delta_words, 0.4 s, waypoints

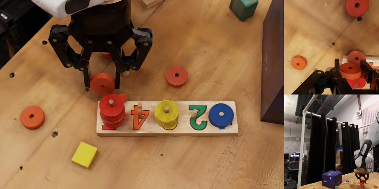R -60 526 292, -6 97 -24, 100 6 -2, 36. Camera 581, 0 89 45, 100 0 0

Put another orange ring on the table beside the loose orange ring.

R left 37 up 1 away 22 tipnear 14 ccw 1 tipright 3 close 36
